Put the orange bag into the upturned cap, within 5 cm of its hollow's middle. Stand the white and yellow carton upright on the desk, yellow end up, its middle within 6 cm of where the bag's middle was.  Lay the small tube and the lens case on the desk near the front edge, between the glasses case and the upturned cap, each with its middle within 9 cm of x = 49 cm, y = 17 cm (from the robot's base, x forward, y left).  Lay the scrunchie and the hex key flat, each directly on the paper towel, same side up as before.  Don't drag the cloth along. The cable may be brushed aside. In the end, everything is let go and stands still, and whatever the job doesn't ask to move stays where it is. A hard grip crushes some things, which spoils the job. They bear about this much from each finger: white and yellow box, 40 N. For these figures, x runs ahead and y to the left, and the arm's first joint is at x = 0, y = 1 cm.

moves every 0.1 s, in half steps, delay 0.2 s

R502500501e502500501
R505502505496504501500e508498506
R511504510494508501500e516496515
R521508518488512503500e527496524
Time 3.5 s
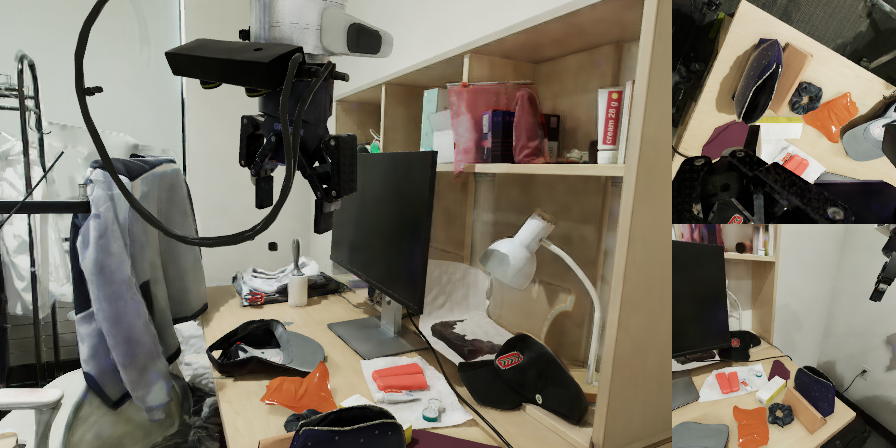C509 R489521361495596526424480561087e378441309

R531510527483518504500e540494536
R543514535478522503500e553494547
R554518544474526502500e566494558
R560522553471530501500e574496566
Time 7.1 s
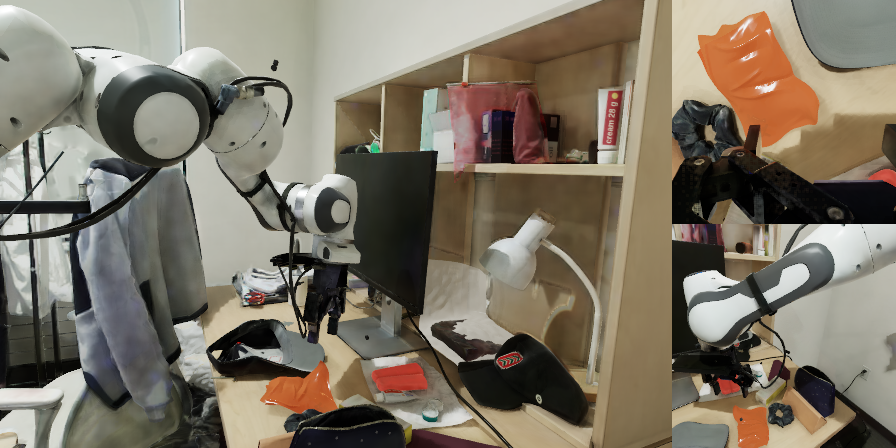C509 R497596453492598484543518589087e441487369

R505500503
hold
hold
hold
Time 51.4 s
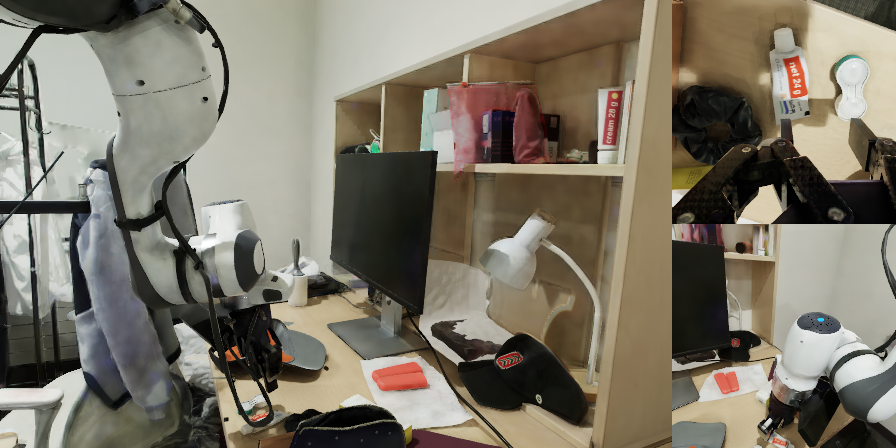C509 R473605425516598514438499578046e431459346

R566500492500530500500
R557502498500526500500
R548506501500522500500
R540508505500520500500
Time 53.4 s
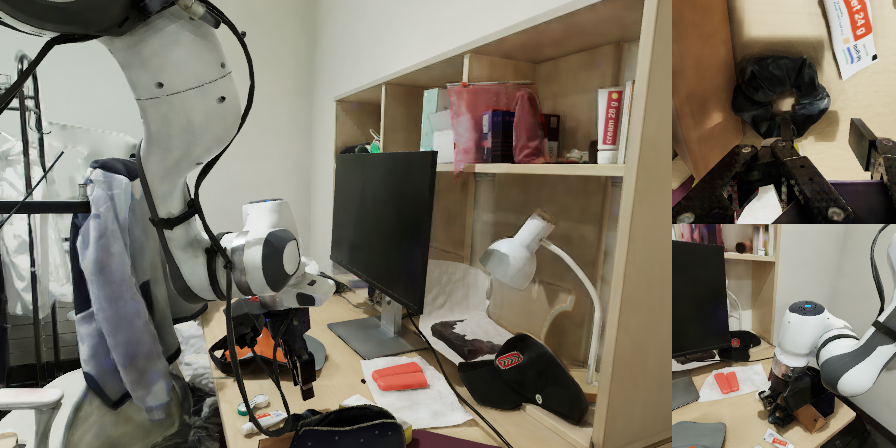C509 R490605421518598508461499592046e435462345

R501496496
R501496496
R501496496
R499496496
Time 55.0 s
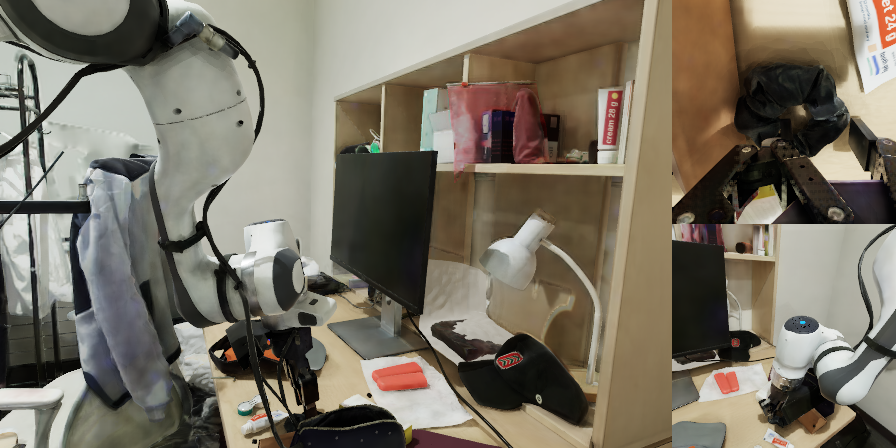C509 R491616419520598505461503592046e439468349

R505518521506500501500
R503512520506500501500
R500510518
R498512517
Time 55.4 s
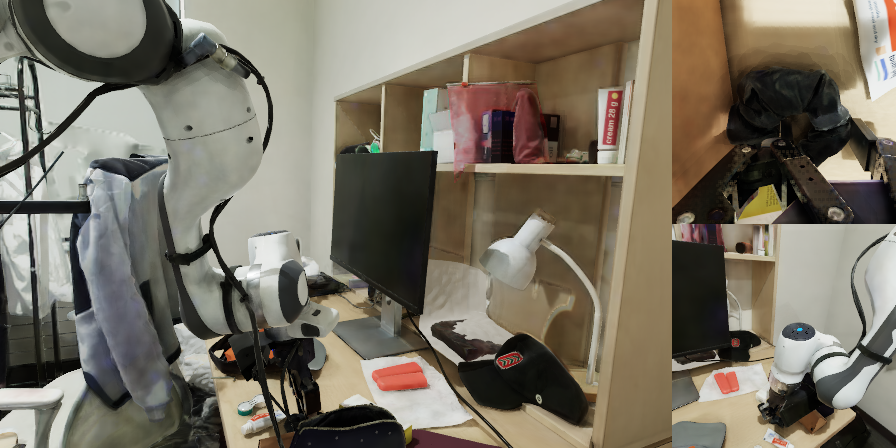C509 R492618420520598506461502592046e441471351

R499512513504498501460
R500510508502498501460
R501506504502500501460
R501502504500500502468
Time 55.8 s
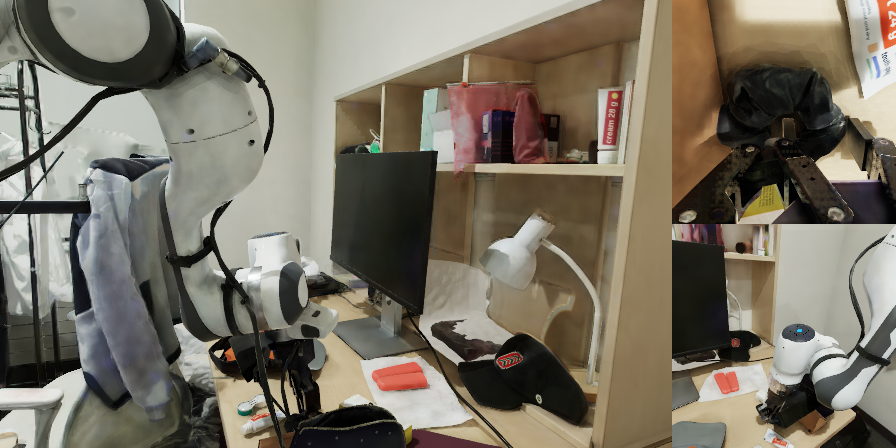C509 R492619422519598508461501592032e442471351

R500498502500500500478
R500498500500500500478
R498480500500500500478
R498462499
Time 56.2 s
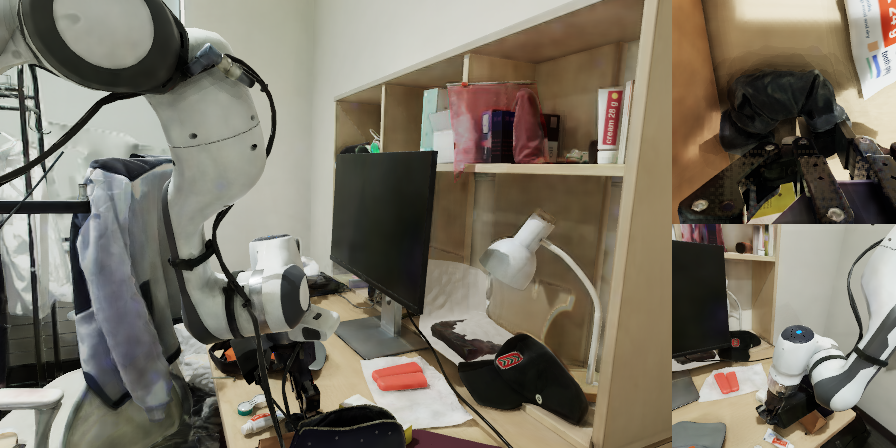C509 R492620422519598508461500592021e442472351

R498426499
R497392495
R496406483
R489432470492498502490
R481464465490496502490
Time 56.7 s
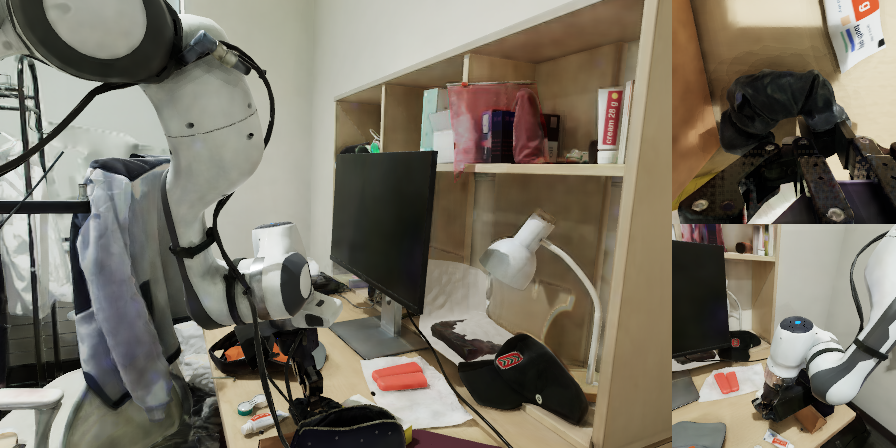C509 R494610426520597512462497592021e441469349

R477484466491496504490
R478492470493496504490
R481490472493498504490
R486488477494498501490
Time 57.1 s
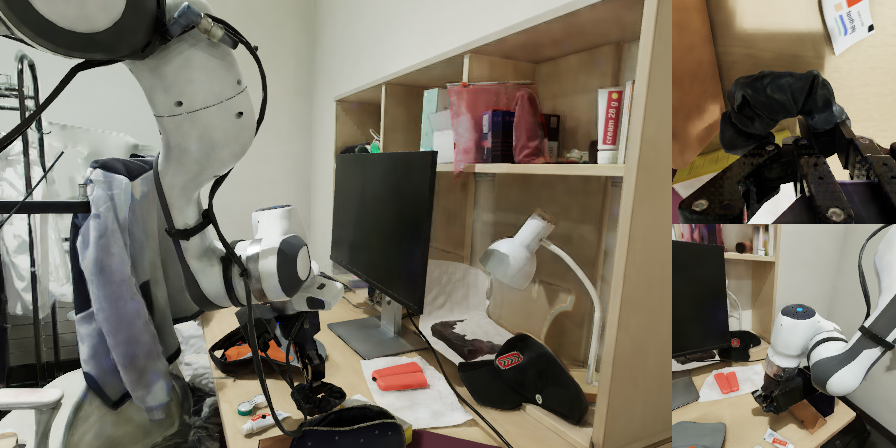C509 R494607425520597510461498592021e438466347

R492486483
R496490491
R499494496
hold
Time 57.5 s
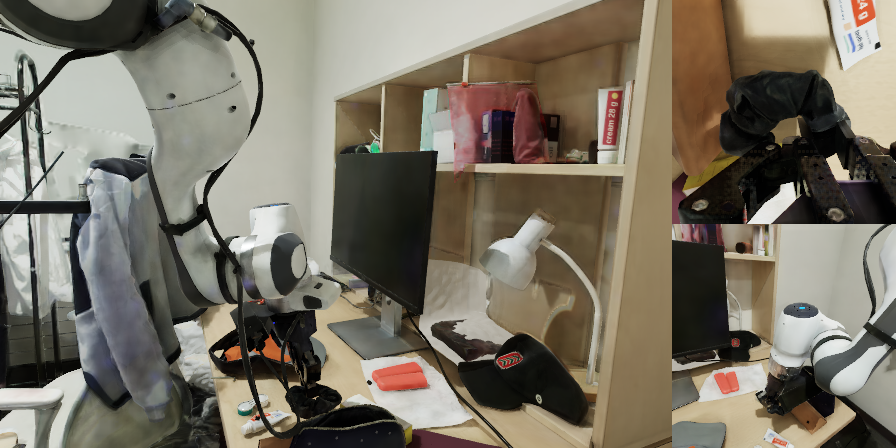C509 R492606422519598508461500592021e437464346

R503504503
R503504503
R503504503
R503504503
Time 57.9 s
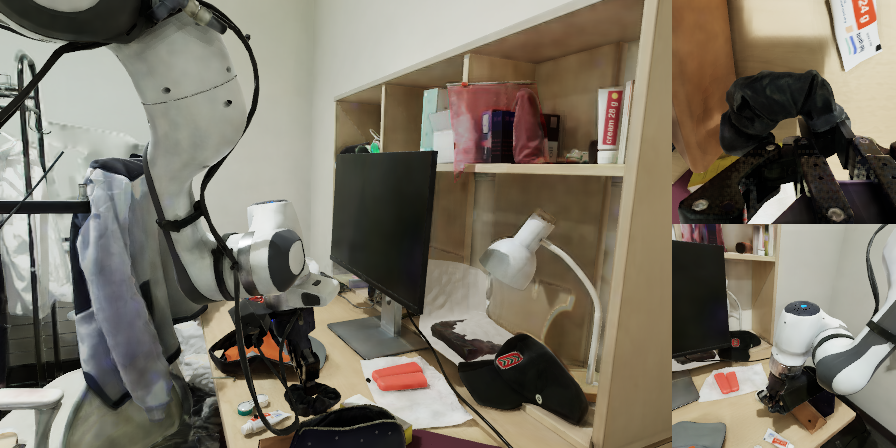C509 R492605421519598508461500592021e436463345

R503504503
R501504504
R501504504
R501504504
R521494511500496500490
R539482517500492500490
R566480525500488502490
R586484531500486502490
R593492535500484502490
R598504538502484501490
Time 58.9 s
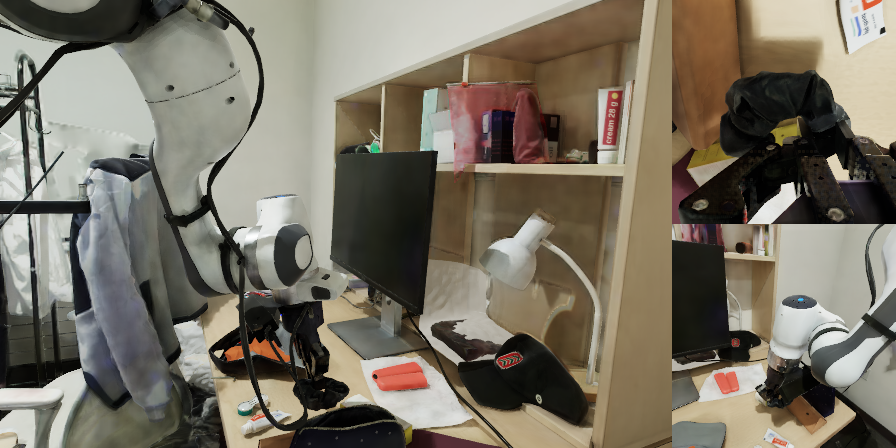C509 R498602423519598508456501590021e438464344

R599514542502482501490
R599518544502482501490
R600520546500482502490
R602518545500482502490
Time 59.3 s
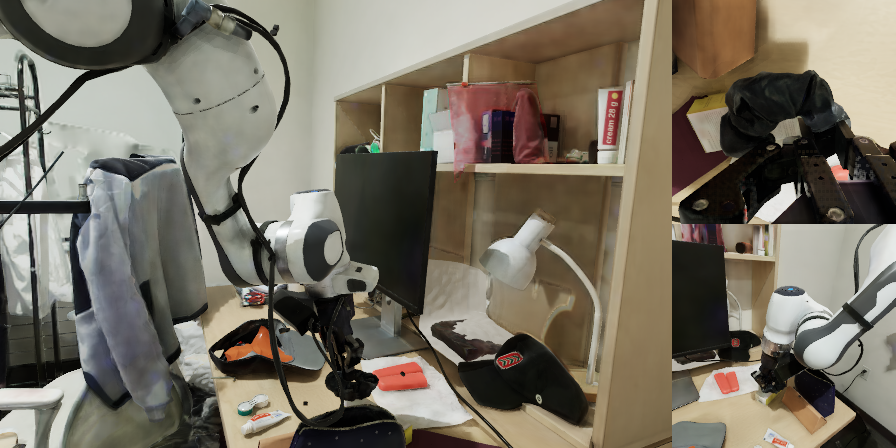C509 R512601426519598510449501586021e444470343

R602516547500484502490
R604516547503484503490
R604518547503484503490
R604518545502484501490
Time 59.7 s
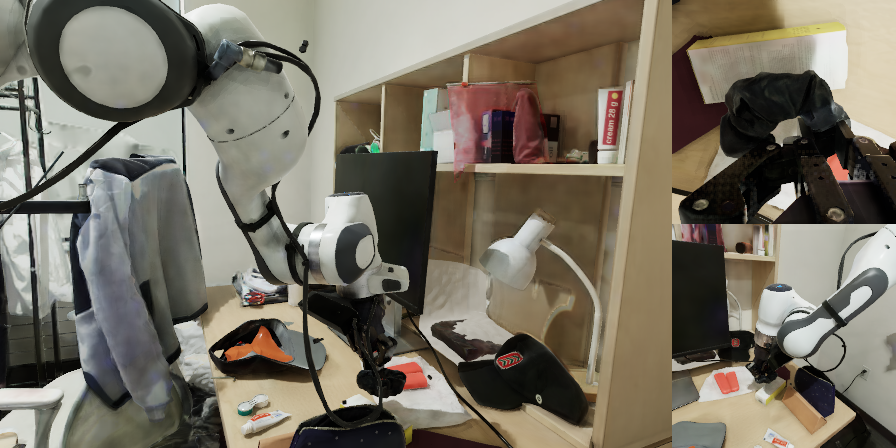C509 R526602431517598511441501581020e451480344

R601534543502484501490
R592546541502484501490
R580552540502486501490
R556560536502492500490
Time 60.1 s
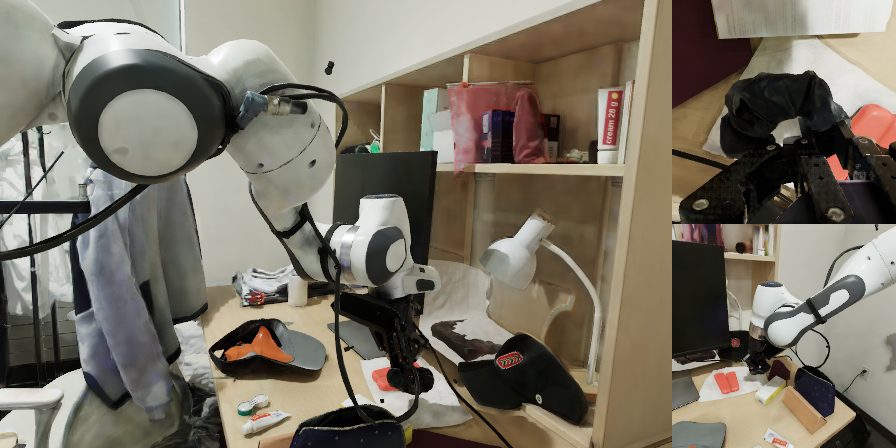C509 R539604434516598513434500576020e456491346

R538558530
R525552525
R521540518
R520530514
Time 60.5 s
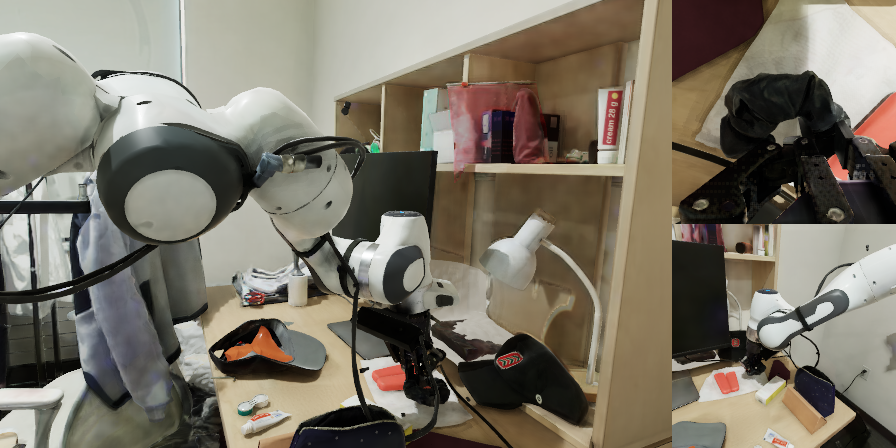C509 R544612437514598515432498573020e459502349

R517526510
R516524508
R514522507495498495490
R514522507495498495490
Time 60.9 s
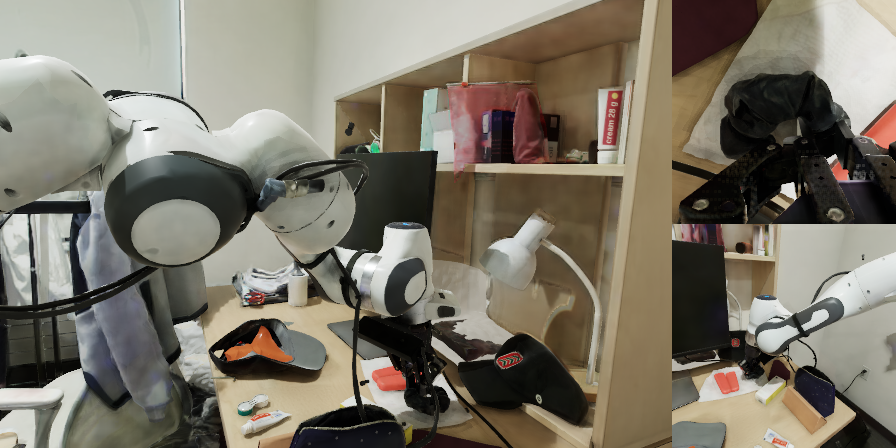C509 R545616438513598516432497574020e459506350

R514522505495498495490
R514518505497498495490
R513512503497498495490
R515508503497500495490
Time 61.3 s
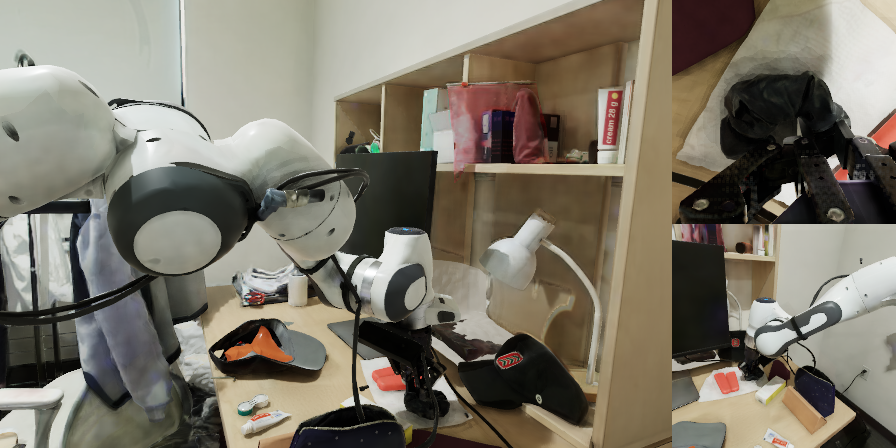C509 R545618438513598516432497573020e459508351

R515506504497500495490
R514506505497500495490
R513506503497498495490
R509506504497498495520
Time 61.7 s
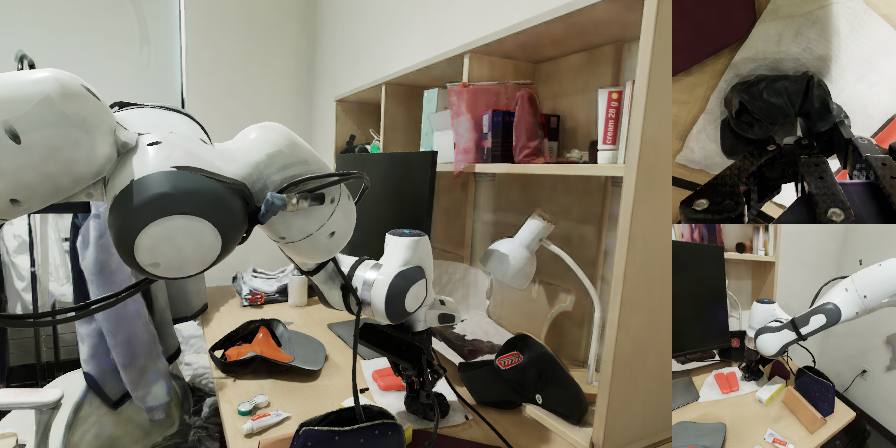C509 R545618438513598516432497573020e459509351

R507504504497500497520
R507502502497500497520
R504500499498500499511
R503500497
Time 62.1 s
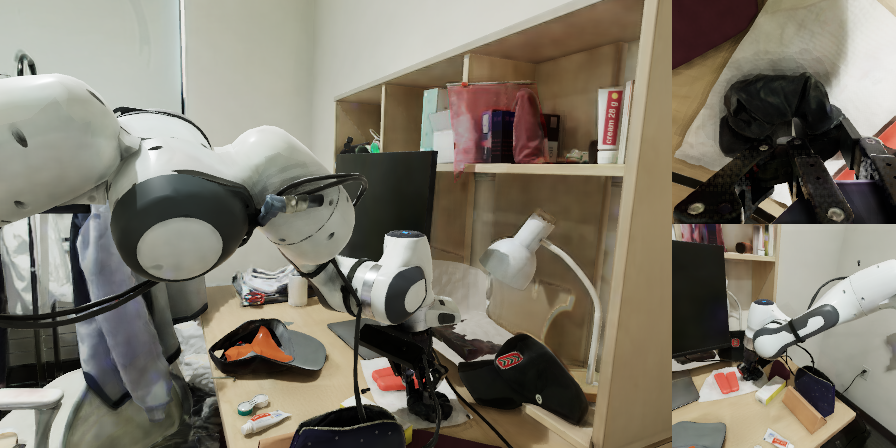C509 R546619439515598515431499573038e459510352

R501500496
hold
hold
hold
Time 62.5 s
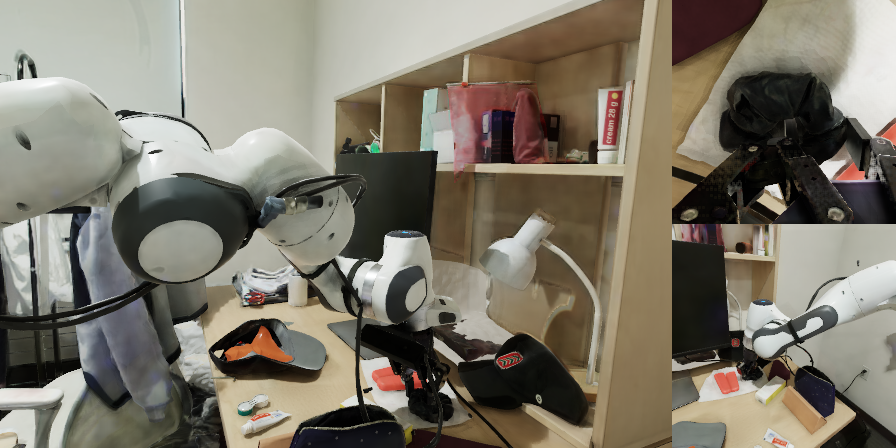C509 R547619439515598514431500573039e459510353

hold
R493474496
R490450492
R470418489
R449394486500504502500
R416410484499510504500
R391436483496514507500
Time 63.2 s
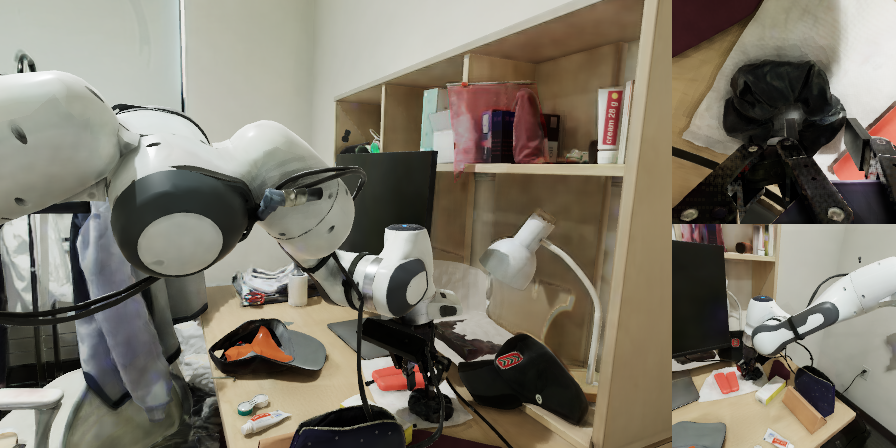C509 R547612440516598515431500573039e458506352

R374462483496516507500
R395480482497512505500
R397486484499512502500
R400488485499514502500
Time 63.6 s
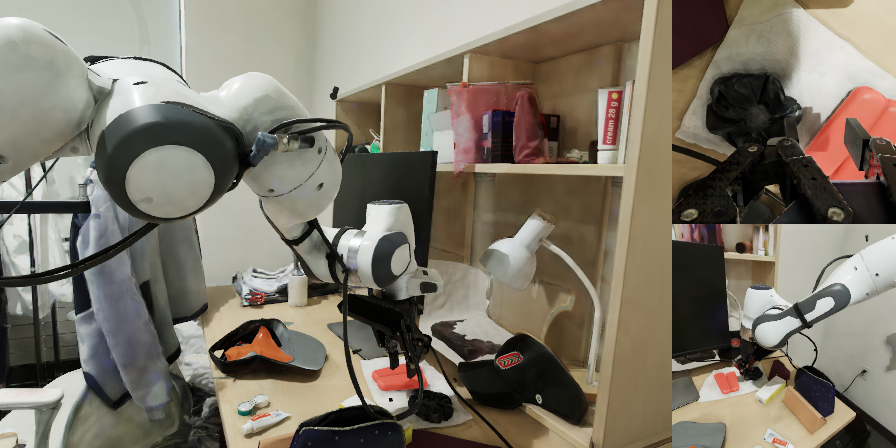C509 R535605441514598512436499577039e456494350

R392488487499516502500
R412486486500514500500
R408484487500514500500
R406482488500514500500
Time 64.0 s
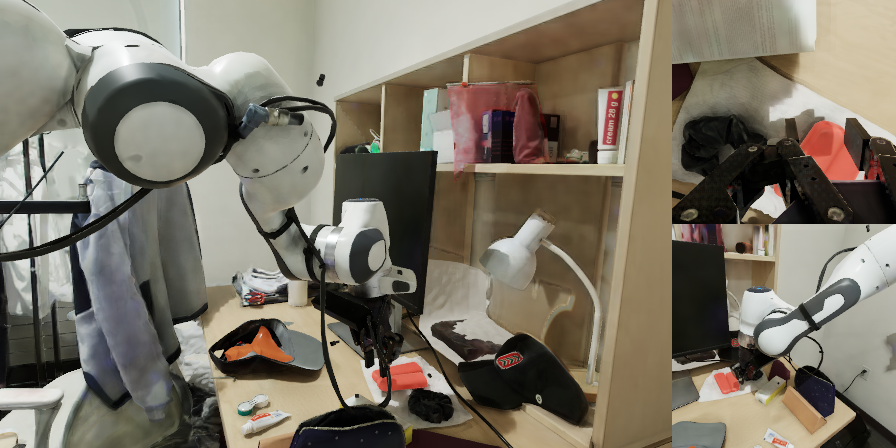C509 R522606442512599511440499580039e453487350

R396484488498516500500
R417484487500514498500
R412484486500514498500
R410484485500516498500
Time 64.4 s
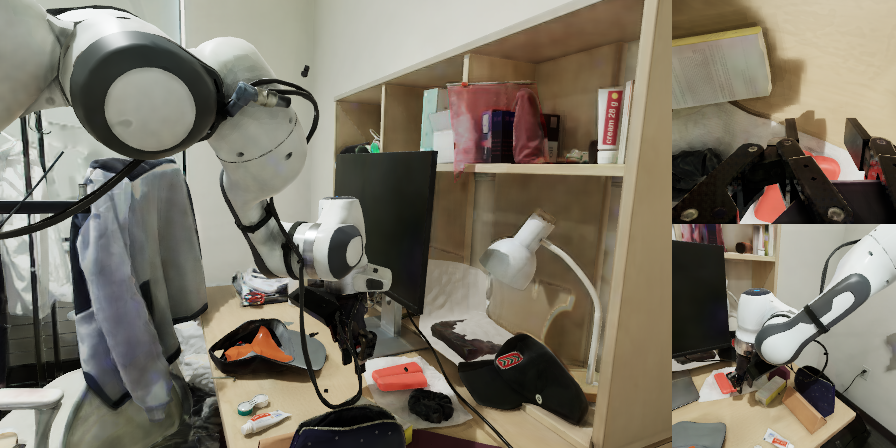C509 R510605444511599509445498584039e449482351

R400486485498516499500
R418486485500514498500
R416486485500514498500
R414486484500516498500
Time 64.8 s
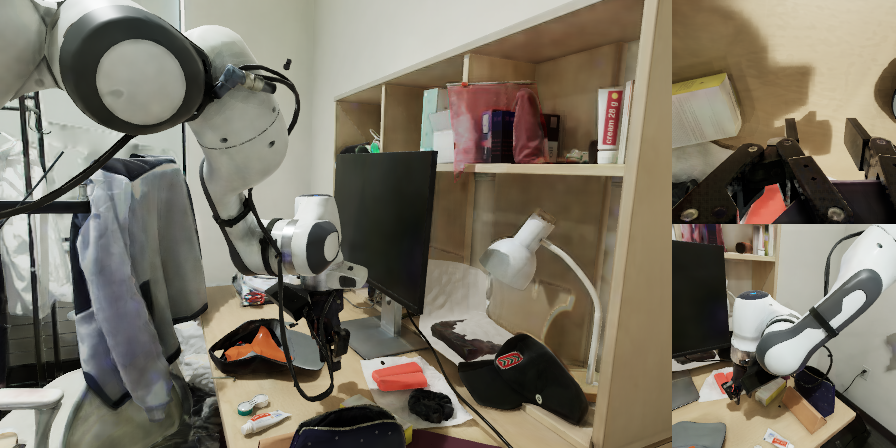C509 R498605446510599508450498587039e446477352

R404486484500516500500
R420488485500514498500
R416486485500514498500
R412486486500516500500
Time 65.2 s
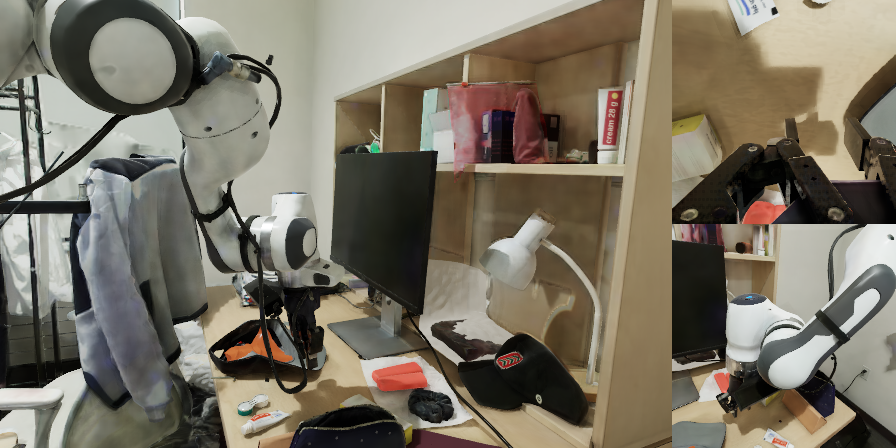C509 R488604447510599506455499589039e442474354

R402486487500518500500
R422488484500514500500
R416486485500514500500
R412486484502516501500
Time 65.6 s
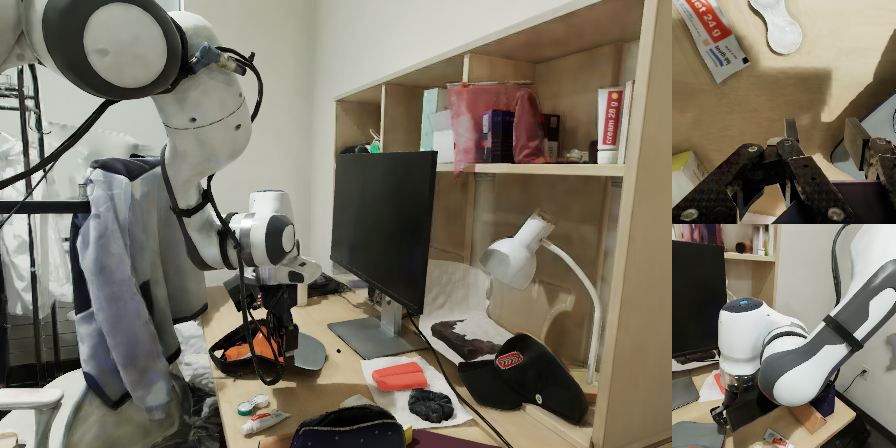C509 R475604449509599504461500592039e437470356

R400488487502518501500
R416488485502516501500
R412486486500516502500
R408486487501518504500
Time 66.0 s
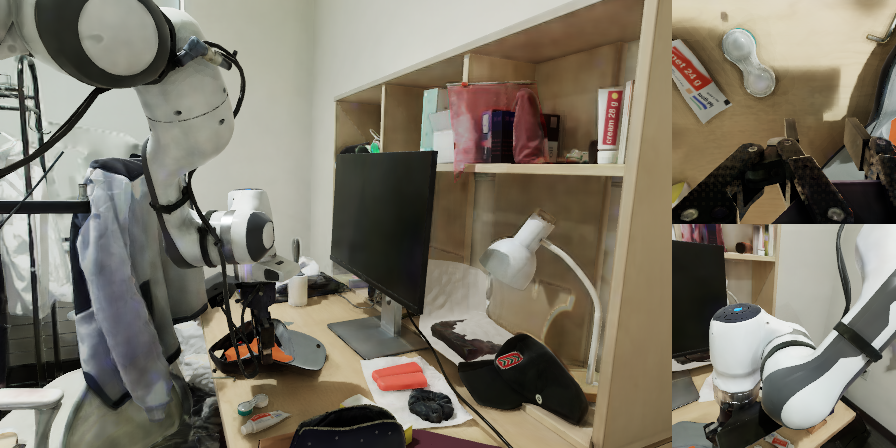C509 R464604450509600503466500594039e433467358

R398486488501520504500
R416488485501516504500
R414492492501516504500
R413496499501518504500
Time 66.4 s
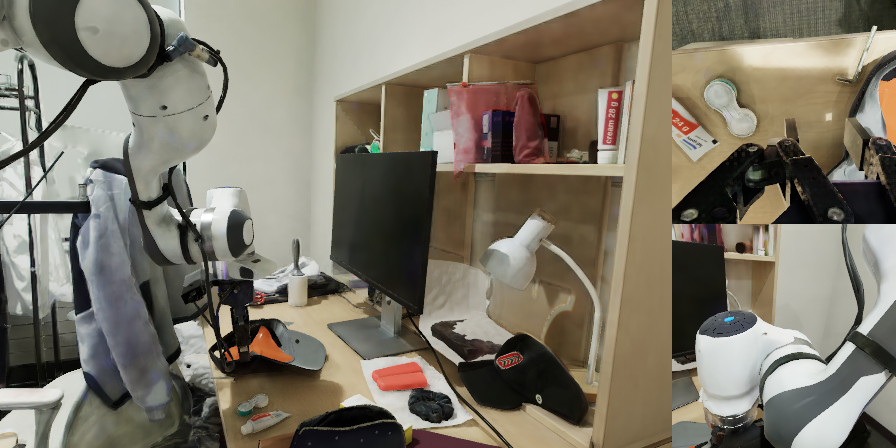C509 R452603452508600502472500596039e429465360

R408498504501520504500
R422498501501516504500
R433502502499516504500
R445504501499514504500
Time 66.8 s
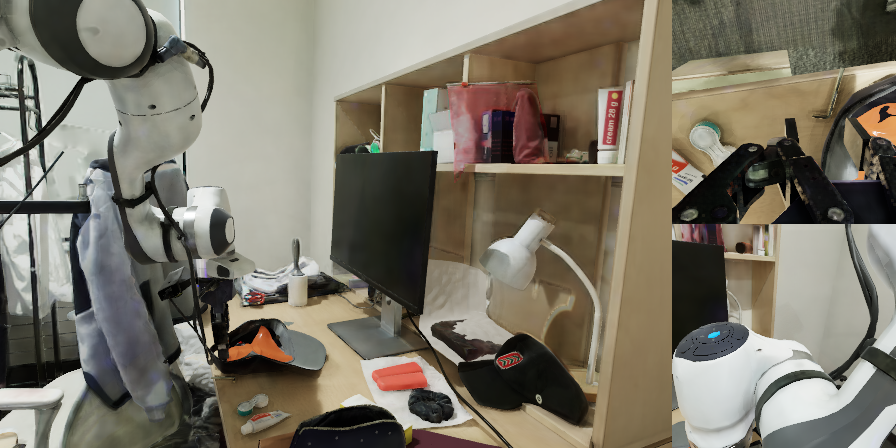C509 R441604455508600502478500597039e426465363

R453506501499514504500
R459508502497512505500
R466510502497512505500
R472512503497512505500
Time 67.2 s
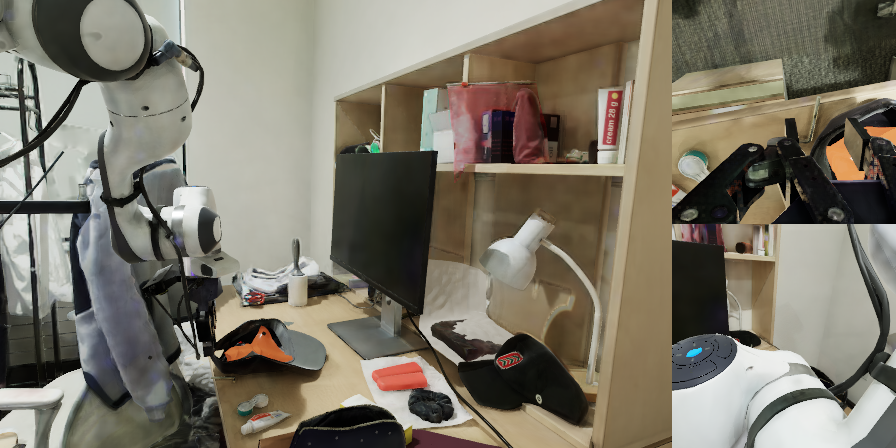C509 R434604457507600502481499598039e424465365

R476514504497510505500
R478514503497510505500
R481512498497508505500
R481512498497508503500
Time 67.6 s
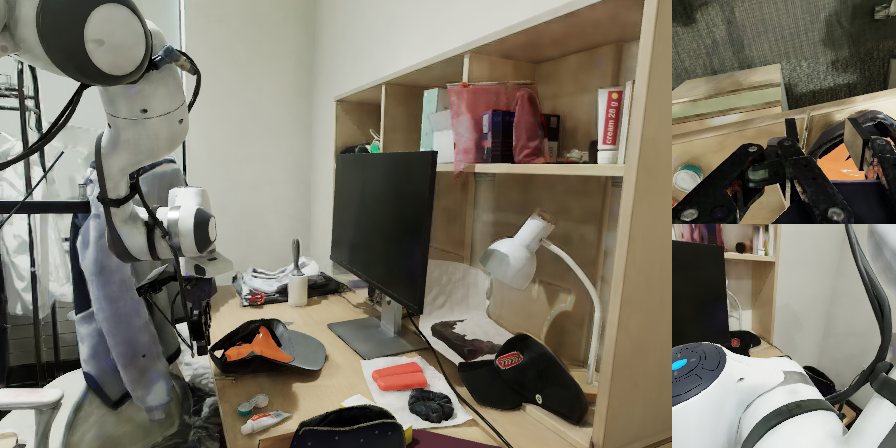C509 R431605459507600502483499599039e423466367

R481510498497510503500
R483508498497508503500
R486508495499508502500
R490506492499506502500
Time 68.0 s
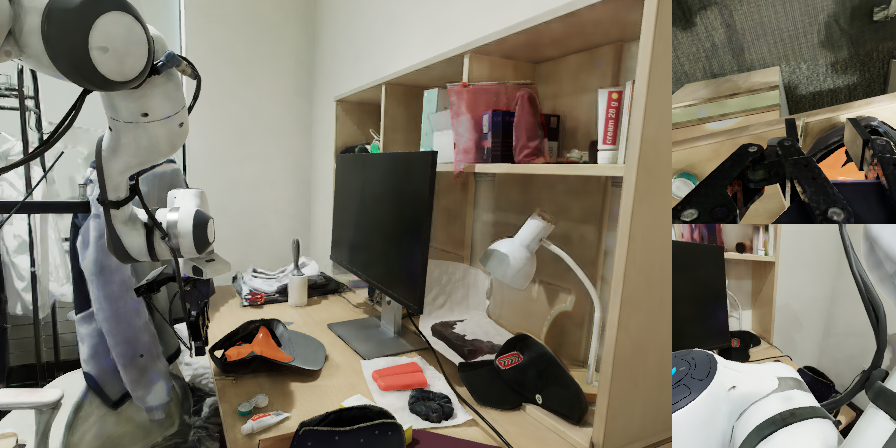C509 R430605461506600502485499599039e423467368

R492506492499506502500
R492506492499506502500
R492506492499506502500
R492506492499506502500
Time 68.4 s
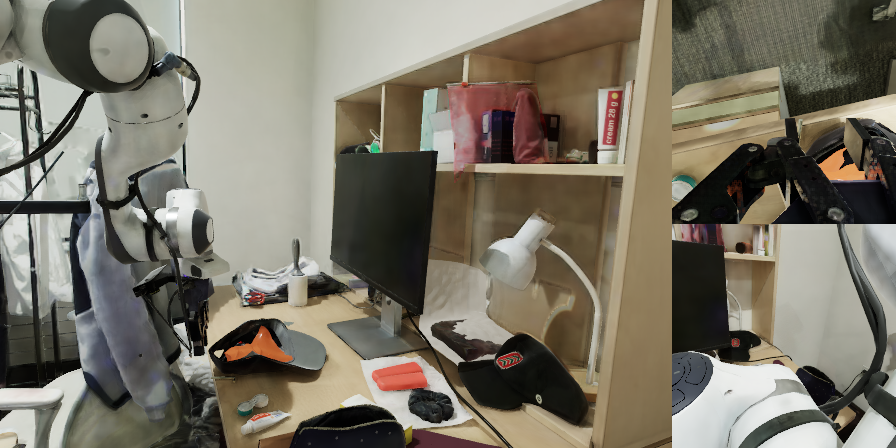C509 R429605461506600501485499599039e423467368

R494504493
R496502493
R497500495
R499500494
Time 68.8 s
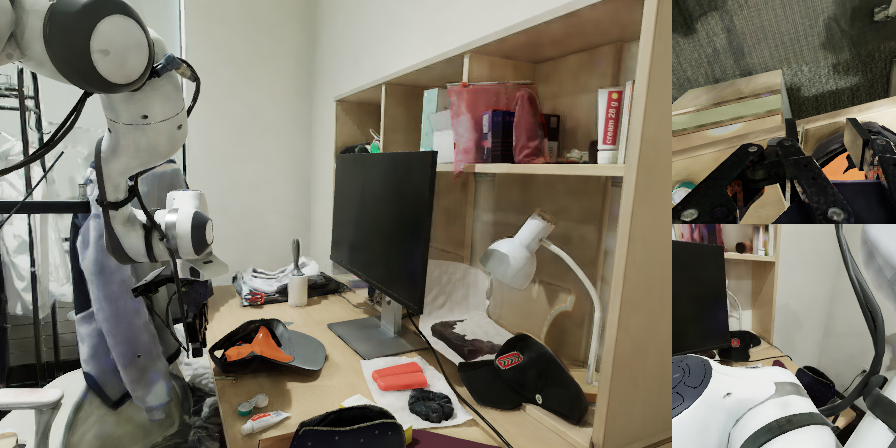C509 R429606460506600501488500599039e423467369

R499498496
R499498496
hold
hold
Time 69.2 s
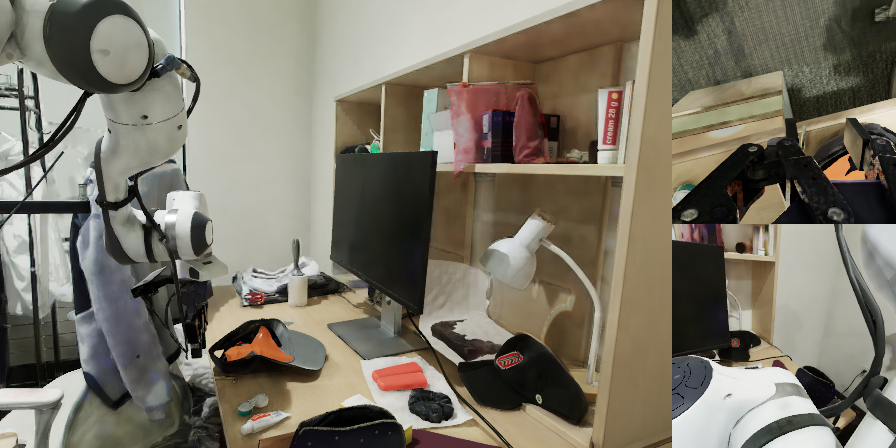C509 R428607460505600500488500599039e423467369

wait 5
R503520497500498500476
R503542495500498500476
R509560496500498500480
R511570502502498501491
R510564506
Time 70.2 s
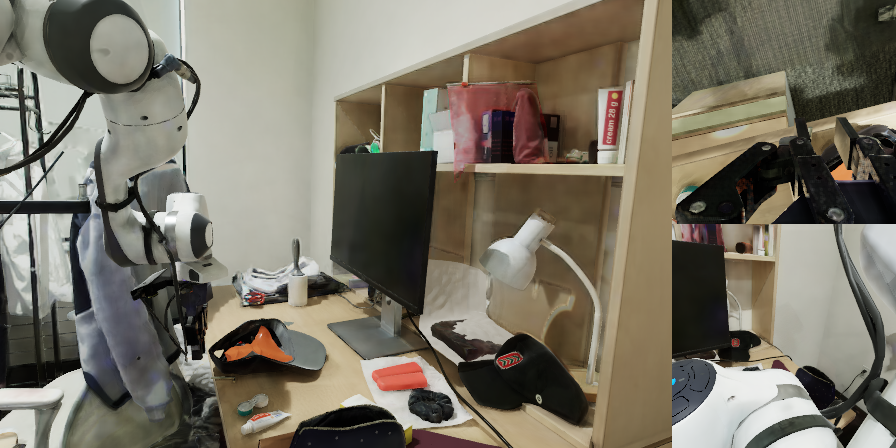C509 R429609458505600499488501599015e423468369

R515554513
R521540518
R522528523
R523526525
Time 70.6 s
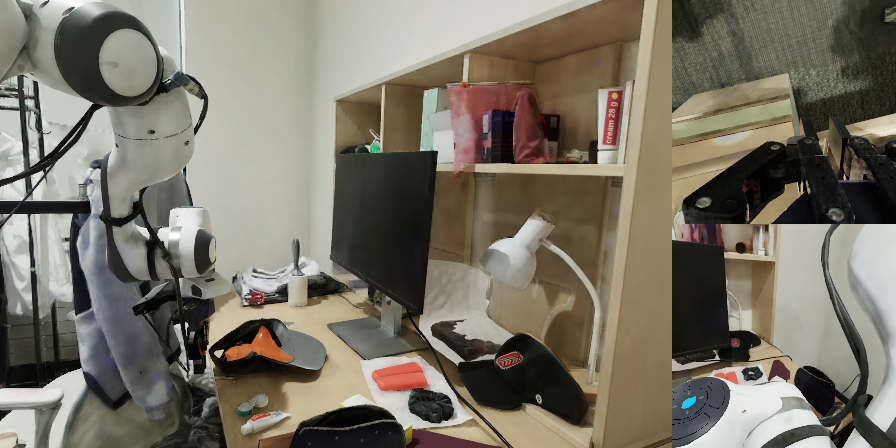C509 R431616456504600499489501599016e425471371

R521526526
R518526524
R513528521
R511528520
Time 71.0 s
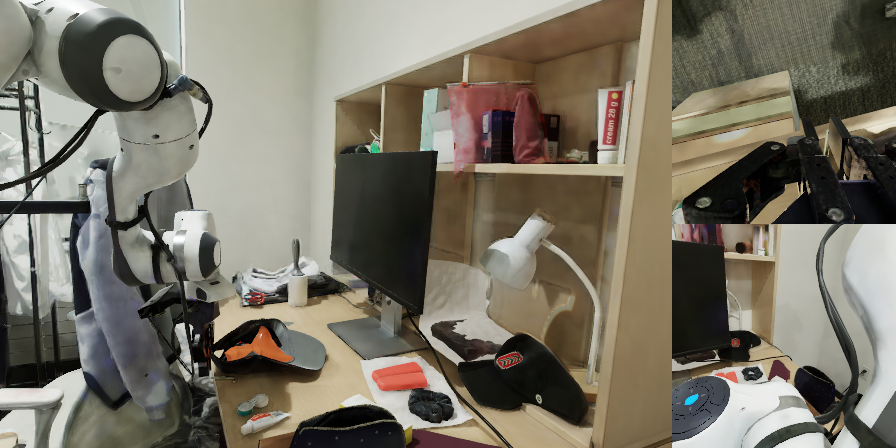C509 R433616457505600499490501599016e426472371

R509530520
R507530521
R507530521
R505530521
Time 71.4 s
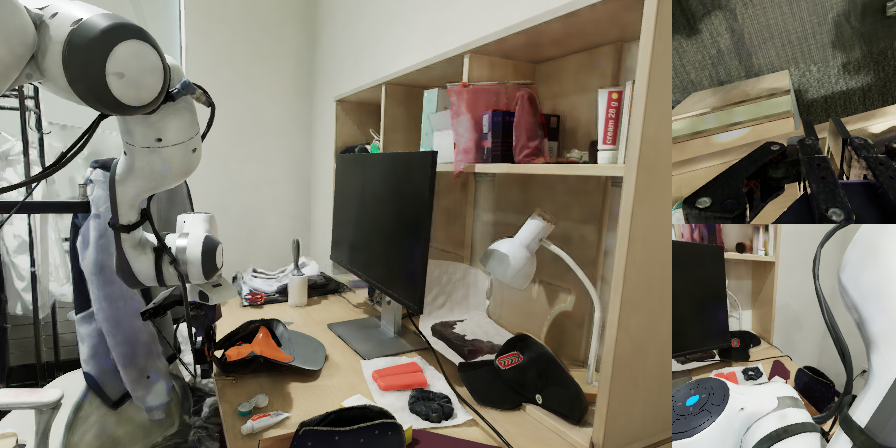C509 R434618457505600499490501599016e427473372

R505526521
R505522521
R505520521
R505520519
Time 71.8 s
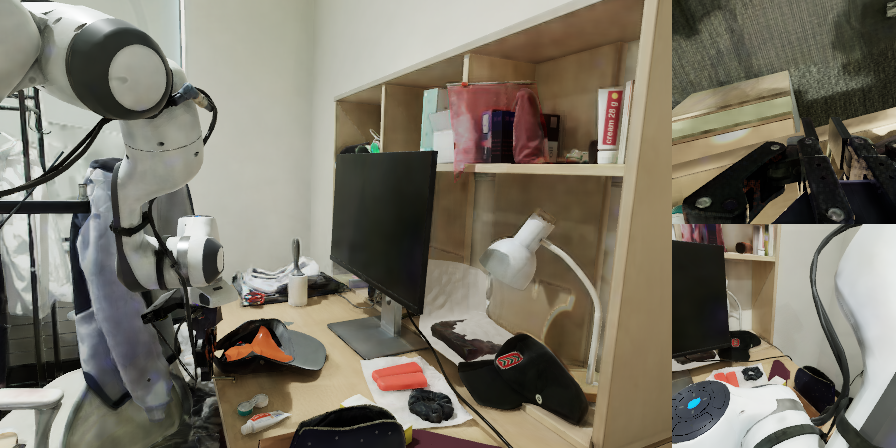C509 R434619457504600499490501599016e427474373

R504518517
R503514512
R502508508
R503504503
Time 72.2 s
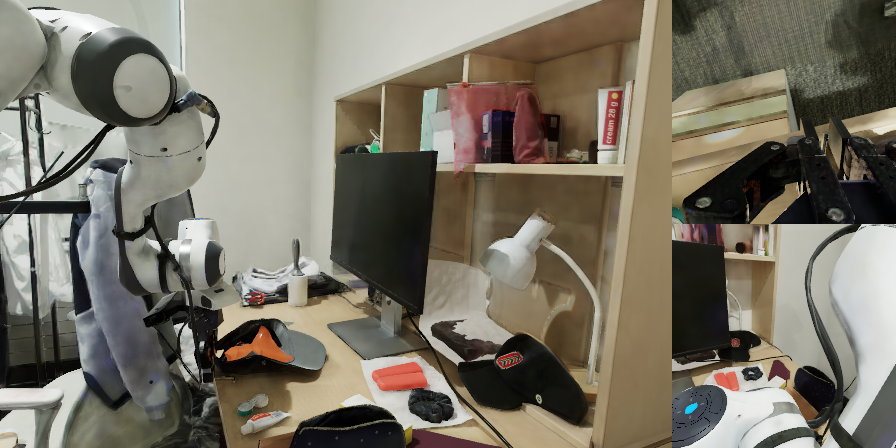C509 R434621459505600501488500599016e428476373

R502504501
R504504499
R504504499
R504504499
R504504499
R504504499
R504504499
R504504499
R504504499
R504504499500500500484
R504504499500500500484
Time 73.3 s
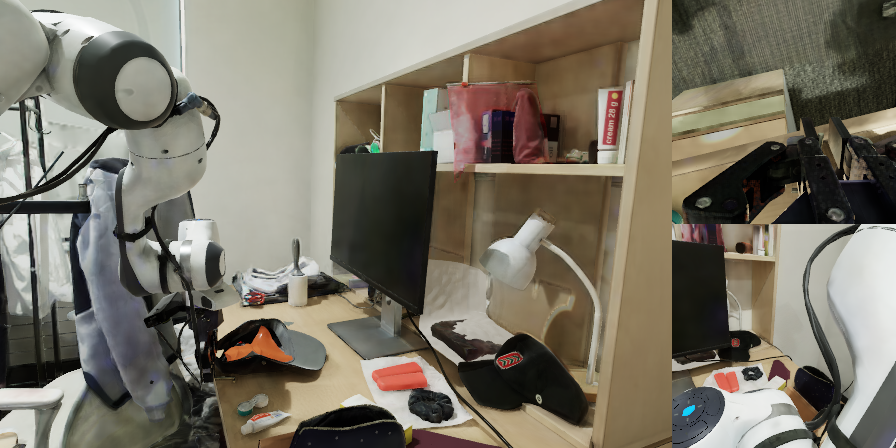C509 R434621459505600501487500599016e428476374

R504504499500500500487
R502502493
R502502493
R502502493
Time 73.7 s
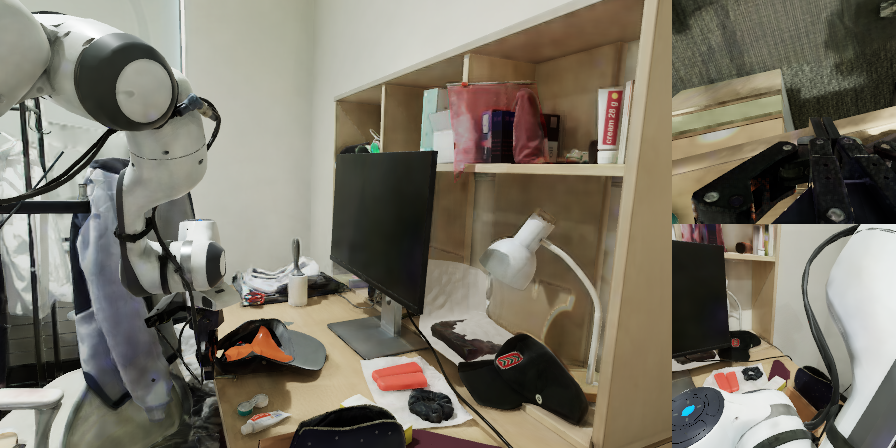C509 R434621460505600501487499599003e428476374

R502490489
R501480485
R493472465
R489464447
R486464444
R485424448
R483384457
R483390465
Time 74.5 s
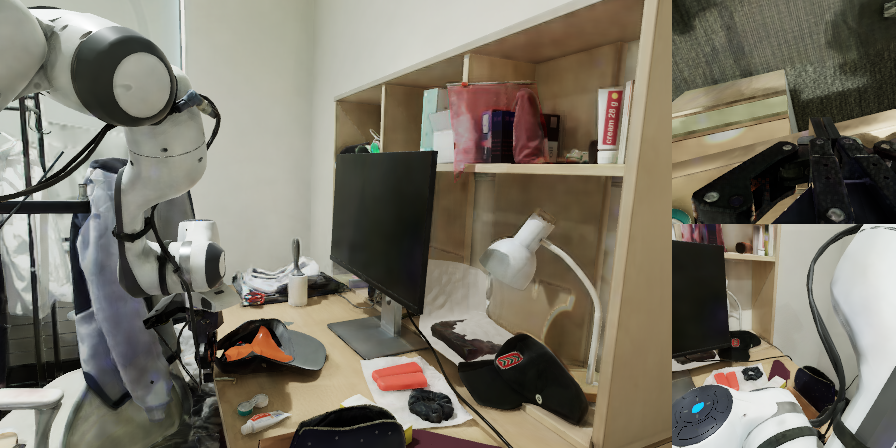C509 R434620456504600501488500599003e428474371

R485412463
R484446459493498498497
R482468459492498500497
R483476463492498502497
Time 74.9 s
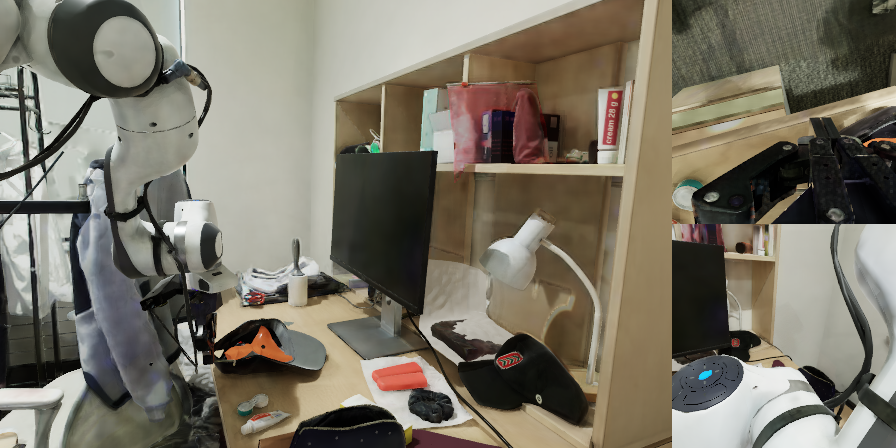C509 R435609457506600504488497599003e426468367

R484478467492498502497
R488476474
R493478481
R498484490
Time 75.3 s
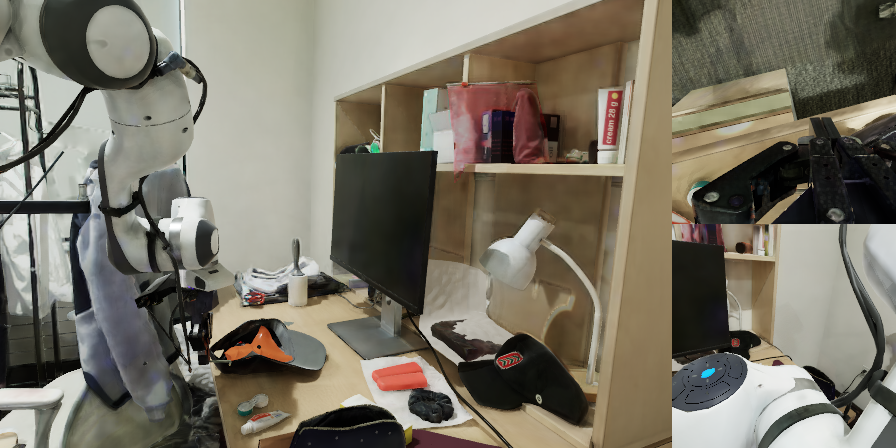C509 R433608453504600501488500599003e425466366

R501492496
hold
R501504504
R501506504
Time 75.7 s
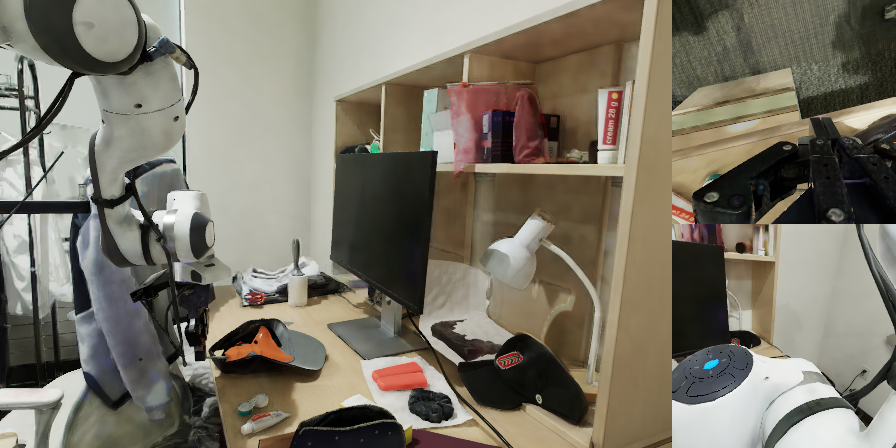C509 R432606452506600500487501599003e423463364

R499506506
R499506506
R499506506
R499506506
R499506506
R499506506
R499504506
R502502508
R502500508
